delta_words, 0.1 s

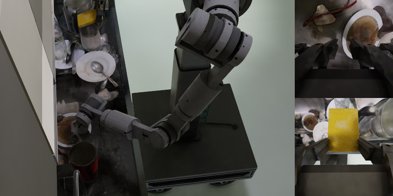R -216 1059 1225, -25 97 -5, -16 1 99, 64. L -287 1376 781, -20 94 28, -54 -34 77, 29. Base. Camera 1429, 0 81 59, 100 0 0

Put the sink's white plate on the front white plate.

R right 0 close 4 L right 2 down 6 tipaway 0 open 1
